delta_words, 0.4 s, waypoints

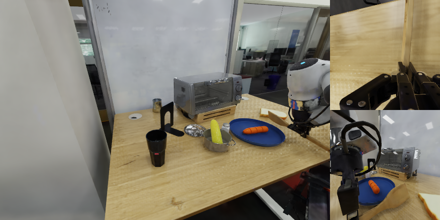R 619 371 500, 42 90 5, -90 43 -12, 9. Camera 413, -1 41 91, 100 4 0

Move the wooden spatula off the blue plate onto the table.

R right 41 up 2 away 26 tipaway 3 ccw 11 tipright 15 close 9
